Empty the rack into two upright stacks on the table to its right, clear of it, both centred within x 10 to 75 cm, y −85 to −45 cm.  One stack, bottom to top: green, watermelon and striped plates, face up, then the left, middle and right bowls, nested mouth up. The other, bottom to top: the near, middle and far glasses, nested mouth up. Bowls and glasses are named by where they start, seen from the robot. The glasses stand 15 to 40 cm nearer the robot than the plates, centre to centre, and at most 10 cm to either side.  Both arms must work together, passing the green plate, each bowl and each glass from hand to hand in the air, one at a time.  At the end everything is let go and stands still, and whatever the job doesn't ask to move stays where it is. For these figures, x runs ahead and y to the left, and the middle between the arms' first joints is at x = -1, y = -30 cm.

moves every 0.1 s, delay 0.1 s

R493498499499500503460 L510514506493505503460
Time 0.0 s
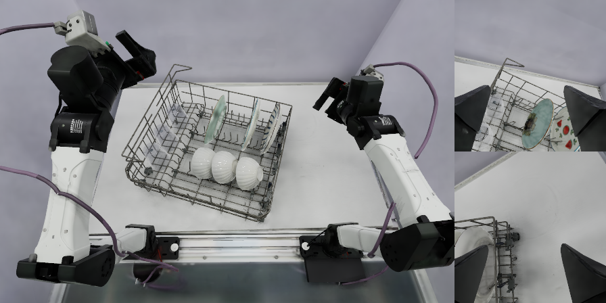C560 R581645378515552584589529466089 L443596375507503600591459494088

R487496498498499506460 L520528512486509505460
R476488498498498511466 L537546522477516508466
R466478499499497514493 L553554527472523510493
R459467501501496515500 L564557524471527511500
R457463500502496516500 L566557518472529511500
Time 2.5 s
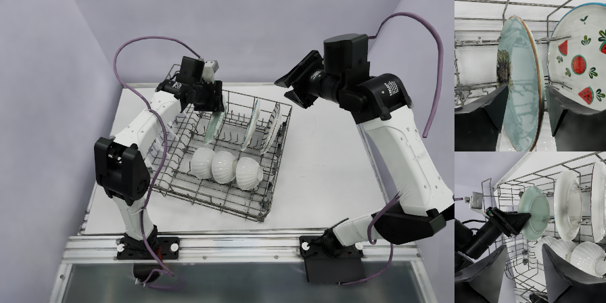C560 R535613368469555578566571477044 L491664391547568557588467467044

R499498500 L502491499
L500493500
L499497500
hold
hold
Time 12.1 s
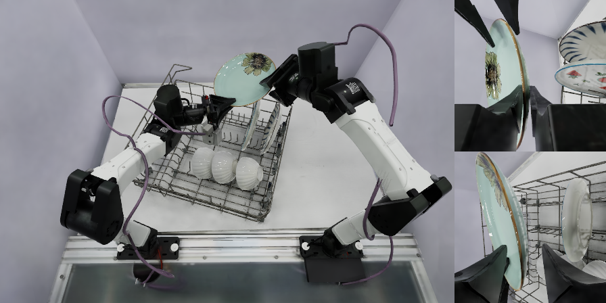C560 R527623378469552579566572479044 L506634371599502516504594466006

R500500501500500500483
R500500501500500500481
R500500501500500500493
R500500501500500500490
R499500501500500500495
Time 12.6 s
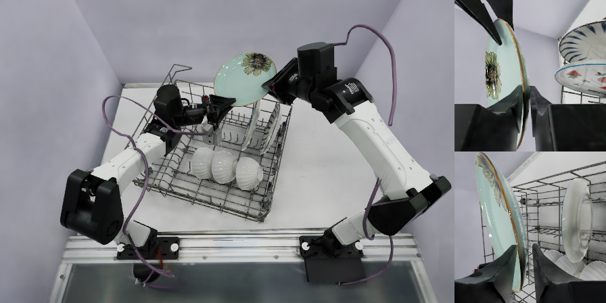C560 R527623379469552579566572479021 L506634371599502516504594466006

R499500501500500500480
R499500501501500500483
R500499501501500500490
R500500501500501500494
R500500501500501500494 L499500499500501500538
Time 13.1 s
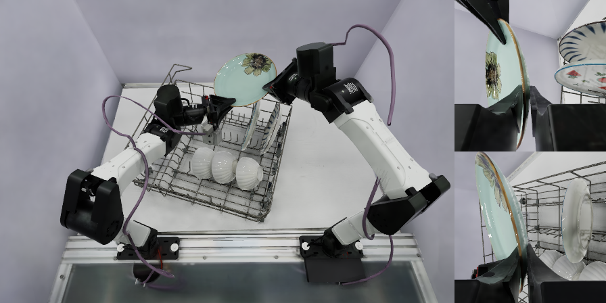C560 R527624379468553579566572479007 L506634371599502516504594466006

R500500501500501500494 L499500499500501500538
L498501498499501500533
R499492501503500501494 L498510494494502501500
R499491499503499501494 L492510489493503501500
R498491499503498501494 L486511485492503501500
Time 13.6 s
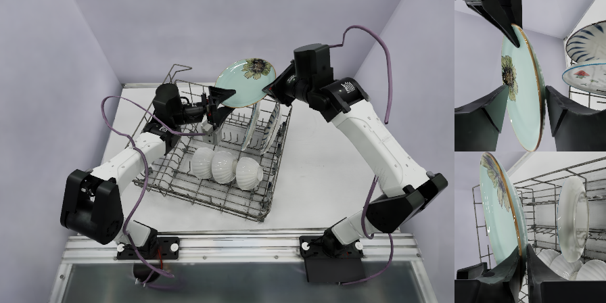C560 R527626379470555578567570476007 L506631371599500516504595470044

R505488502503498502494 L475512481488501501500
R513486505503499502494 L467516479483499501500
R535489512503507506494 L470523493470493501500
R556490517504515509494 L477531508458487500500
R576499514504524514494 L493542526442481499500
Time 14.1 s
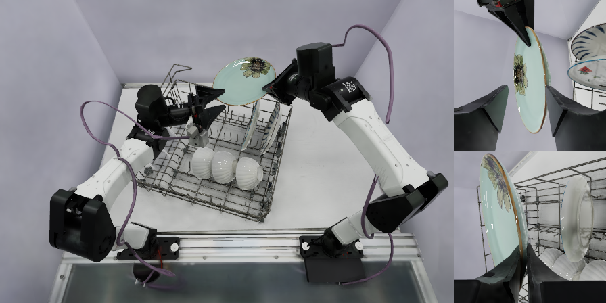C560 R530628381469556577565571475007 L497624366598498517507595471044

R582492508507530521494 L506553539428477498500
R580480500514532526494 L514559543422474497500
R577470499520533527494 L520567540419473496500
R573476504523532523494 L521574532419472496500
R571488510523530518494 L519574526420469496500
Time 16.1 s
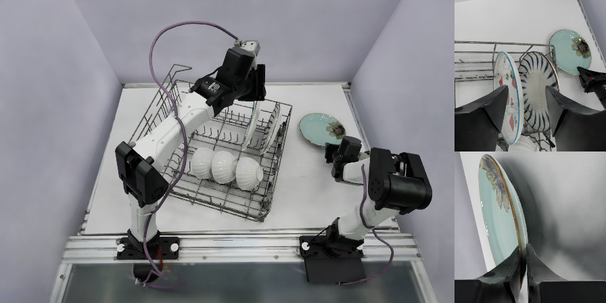C560 R605706380531556577502581441006 L525640388550548573586465464044

R503483510508501501494 L509577492486498508500
R503483510508501501494 L505569491486498508500
R503483510508501501494 L502560491487498508500
R503483510508501501494 L501554491487497508500
R502484509508500501494 L500553490487497508500
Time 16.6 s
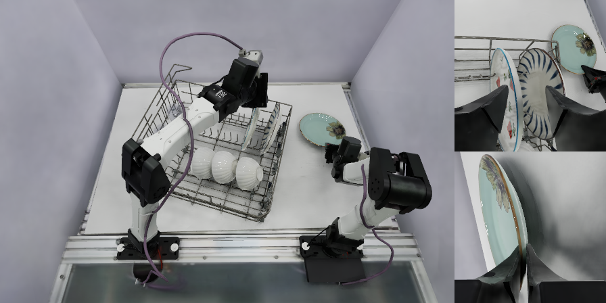C560 R605706380531555577502581441006 L528647388550549572587465464044

R502484509508500500494 L499554490487497508500
R502487508506500500494 L499554490487498508500
R501490506504500500494 L499551490487498508500
R500495503 L498538492490499506500
R500497502 L496520494494499504500
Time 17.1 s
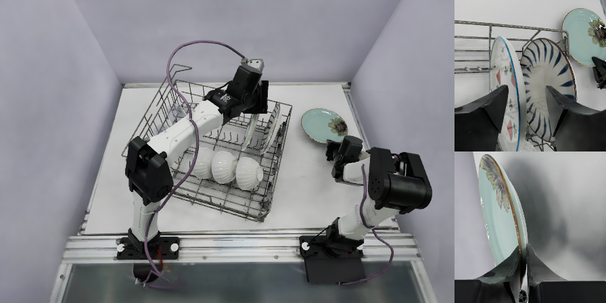C560 R606703382531551580501584446006 L528658387546556569589466468044

R500497502 L495504495
R500497502 L497494498
R500497501 L498492499
R500497501 L499491500
R500497501 L499491500
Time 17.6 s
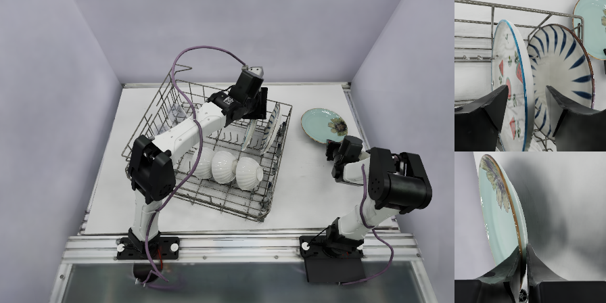C560 R606703382531551580501584446006 L527663386543561566590468471044

R500497501 L499491500
R500497502 L499491500
R500497501 L499491500
R500497502 L499491500
R500497501 L500493500
R500497501 L500495500
R500498501
hold
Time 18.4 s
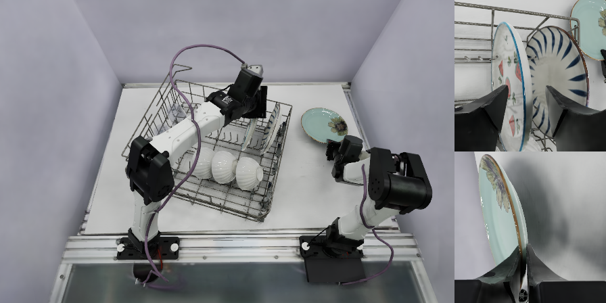C560 R606702382531550581501585447006 L527661385544560567590467470044

hold
hold
hold
hold
hold
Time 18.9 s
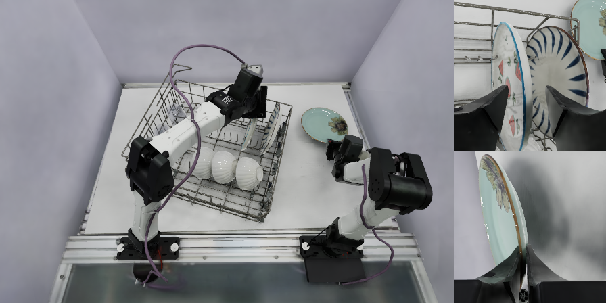C560 R606702382531551581501585447006 L527661385544560567590467470044

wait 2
R503501503503501497494 L500501501500500500490
R505502506505502494494 L500500501500500501490
R505507505504502494494 L500500502500500501485
R503514503502501496494 L500501502500500500492
R500520499 L501501502500500500467
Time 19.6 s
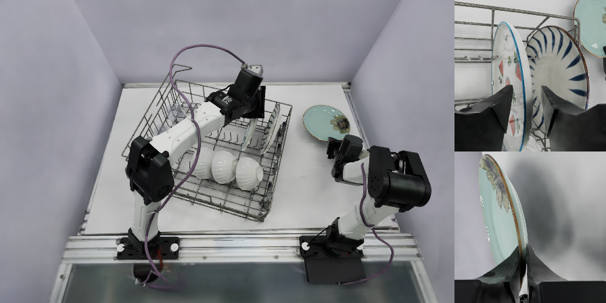C560 R607701384534547582502586450006 L527661385544560567590467470030

R498521498 L501501502500500500472
R497520497 L501501502500500500482
R497519496498499499494 L501502503501500501493
R497517495 L502501503501501500493
R497516494 L503501503501501500493
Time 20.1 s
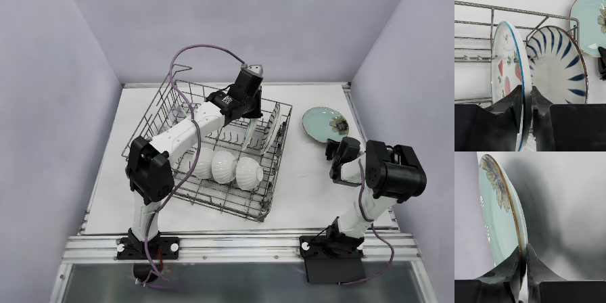C560 R608705384535547581502586450006 L527661385544560567590467471007

R497515494 L503498503500502496493
R497515494 L503495503499502493493
R497515493497499499494 L500492504498503488493
R496516492496499499494 L497488503497503483493
R496513491496499499514 L493486503496503480493
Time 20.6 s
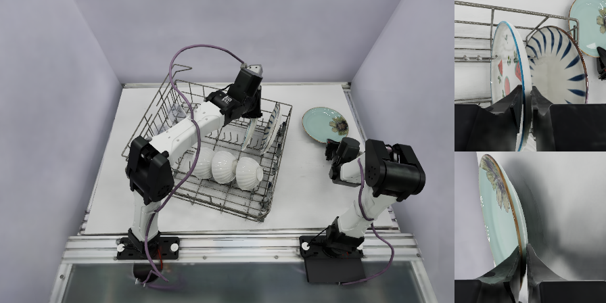C560 R608706385535546582502587450006 L527661386545560566589465471007

R496511491496499499513 L491484503496503478493
R496508490496499499519 L492484502496503480493
R496510487495499500508 L492485501496503481493
R495512481494498500505 L494486499496502485493
R495517475493498500500 L495486497497501488493
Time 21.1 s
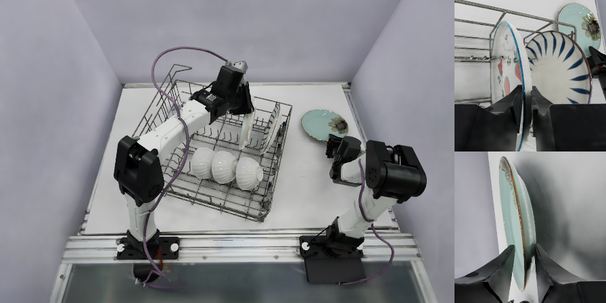C560 R608701386535541584503589455026 L521659388553556564583451474007

R495524463491498500500 L497482494496501492493
R494530454489497500500 L497478491495501495493
R495535446486497501500 L496464489495501495493
R497537443484498502500 L495450488494502496493
R495535446481498502500 L497433494501504497493
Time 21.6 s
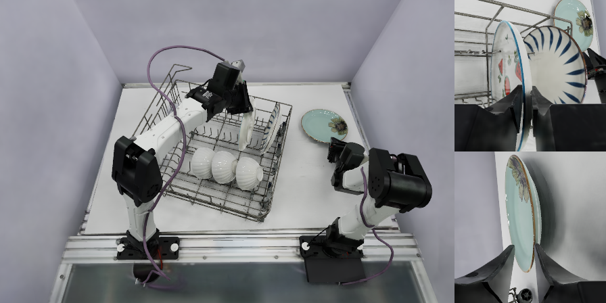C560 R608698378535538586503591458026 L520657385556558559581447475007

R491541448476498503500 L499424502508507497493
R483538460472494502518 L502425508521516498493
R477537470468490502518 L503431511530525500493
R465529491467485499514 L501441512540532503493
R457518511469481497500 L504442513547537504493
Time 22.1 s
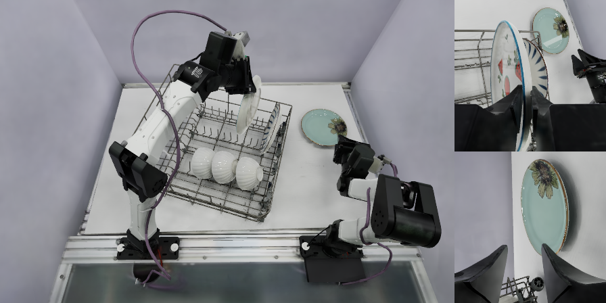C560 R608686374535535587505592461043 L520632385564550558577453456007

R445513520469477495500 L505446512553538503493
R443516516468477494500 L507442511559539501493
R442517507467477492500 L506447508564537499493
R441516502467478491500 L501451502567536499493
R440516494467478490500 L496450491570534498493
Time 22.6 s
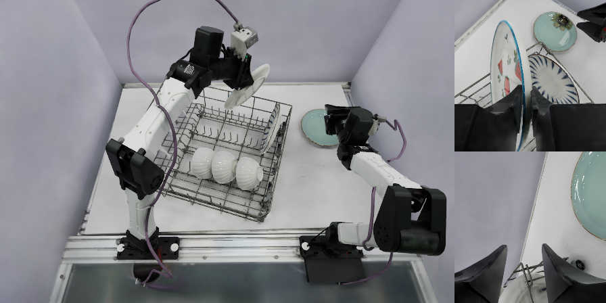C560 R589661391516533593522591464044 L519631391581536546553489416007

R440515489467478489500 L493442485573533496493
R441517480468478487500 L491439478577531495493
R442519475468478486500 L489441472578530494493
R444519466468477484500 L486446465579529494493
R447518462469477483500 L484451459580528494493
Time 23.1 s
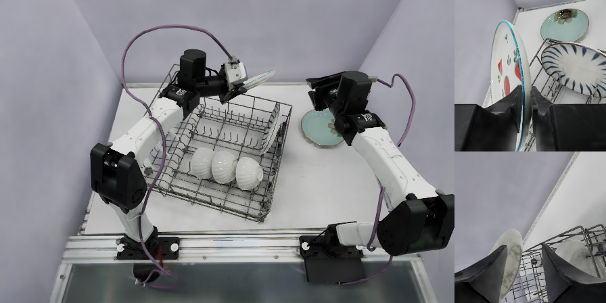C560 R565634393495534594537588470044 L515637387593519531521541411007

R451518454470477482500 L482459453578525495493
R454519449471478481500 L480465447576523495493
R457519444473478480500 L482472452560518495493
R460517442475478480500 L483477460546514495493
R468520453479481482500 L489471474534509494493
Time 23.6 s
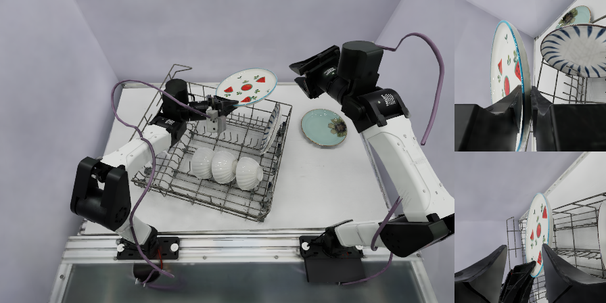C560 R544608378475535590550584481044 L508641374599507514502583444007

R474523465482485484500 L492469483527506494493
R484543482481490484500 L495466489523505494493
R490558494479493484500 L496466490521504495493
R494568502478496484500 L495469491519503495493
R495569504479496484500 L495470491518503495493
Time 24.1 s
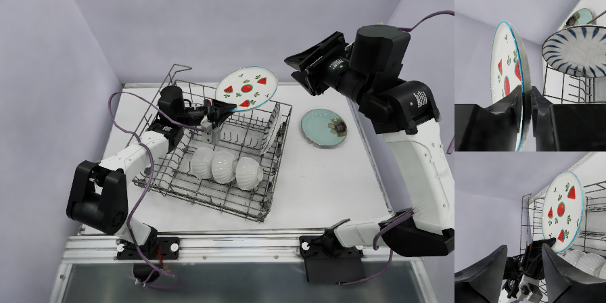C560 R537595366465533588554584491044 L507641371599504510501589454007

R495565504480497485500 L496472492516502496493
R495562504481497486500 L497476494513502496493
R495559503481497487500 L499483497510501497493
R497551499484497489500 L500492500506500498493
R500535495488498492500 L500499503
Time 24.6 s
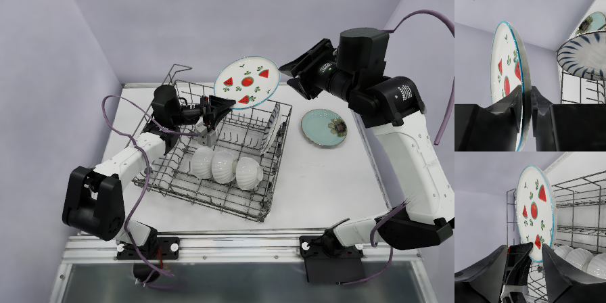C560 R536605369466544583560578484044 L506633368600499506503594467007

R502518491493499496500 L500503505
R503505493497500499500 L500505505498498500493
R502500496 L500506504497498501493
R502497498 L500506504497499501493
R501496499 L500506504497499501493
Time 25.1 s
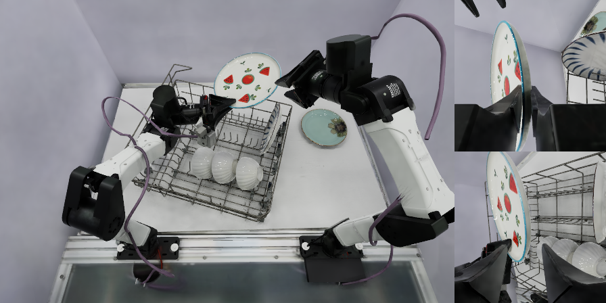C560 R536612367468553578565572478044 L506632368600498506504595470007

R501495499 L500505504497499501493
R501495499 L500505504497499501493
R501495499 L500505503497499501493
R501495499 L500505503
R501496500 L501503502
R500498501 L501502502
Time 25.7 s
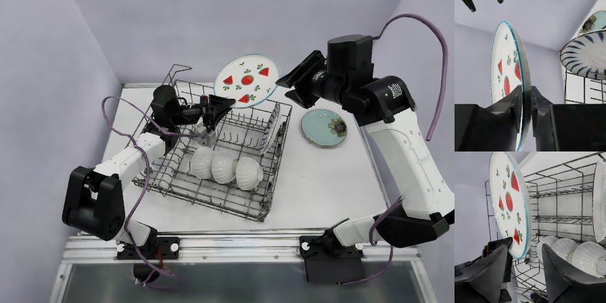C560 R536612367467553578565573478044 L506633369600498507504595468007

hold
hold
L500497499
L500496499
L500496499
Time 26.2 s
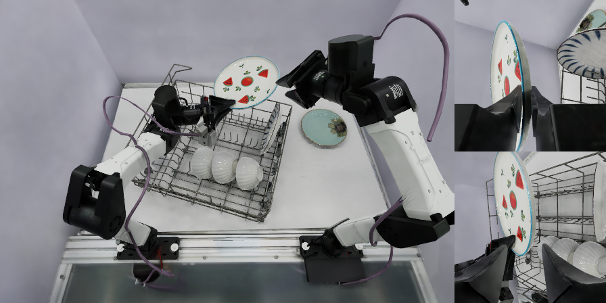C560 R536612367467553578565573478044 L506634369600499507503594466007

L500496499
L500496499
L500496499
R499501504501499502500 L500496499
R499503506501498504500 L500496499
R501506508501499504500 L500496499
R503506508501499504500 L500496499
R499507512502500504500 L500496500
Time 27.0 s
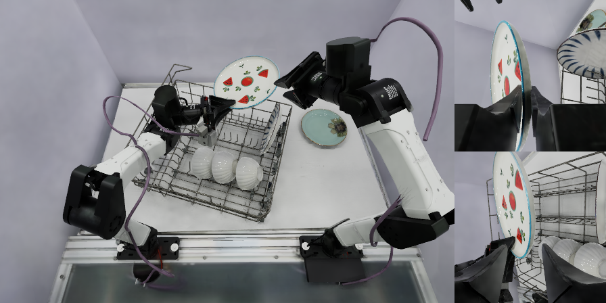C560 R535614368466552578564574478044 L506634369600499507503594466007

R493508516502501503500 L500496500
R486512517 L500496500
R483516519 L500496500
R483521519499500500500 L500496500
R484524518 L500497500
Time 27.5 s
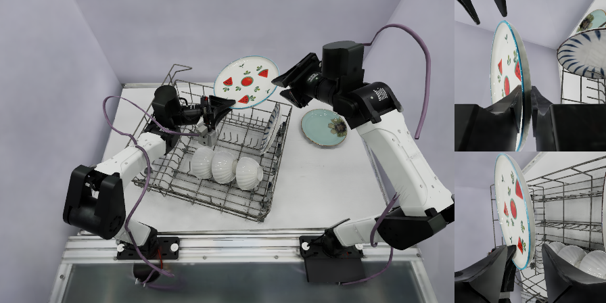C560 R533617372464549579561577480044 L506634369600499507503594466007

R489519514 L500497500
R492516510498501498500
R495511507
R496510506
R497509506498500498483
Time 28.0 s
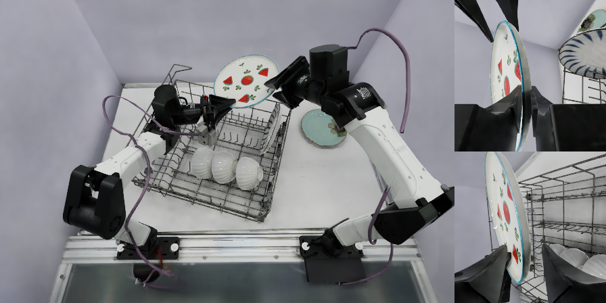C560 R530622375464551578561576479044 L506633369600499507503594467007

R497508505499500499483
R497509505498500499481
R497508505499500499493
R497509505498500498490
R497509505498500498494
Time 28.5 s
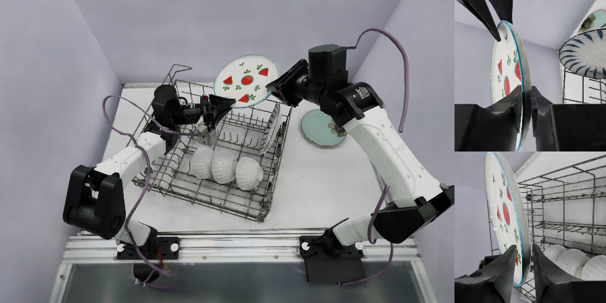C560 R530622376464550579561576479021 L506633369600499507504594467007

R497509504498500498480
R498506503499500499484
R498504502499500499491
R499504502499501500494 L500501499
R499504502499501500494 L500501499500500500537
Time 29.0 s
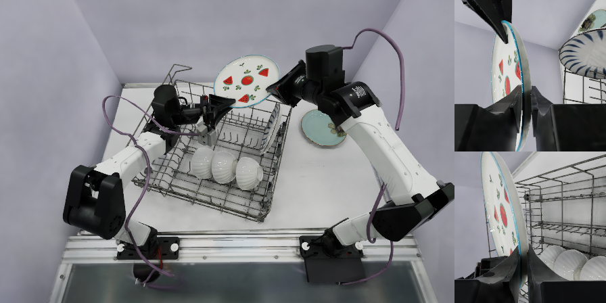C560 R529623377464552578562575479007 L506633369600499507504594467008

R499504502499501500494 L500501499500500500537
R499503501 L499502497499501500532
R499495501 L498510495493501501500
R500494499503499500494 L492510491493502501500
R499494499503498500494 L487511486492503502500
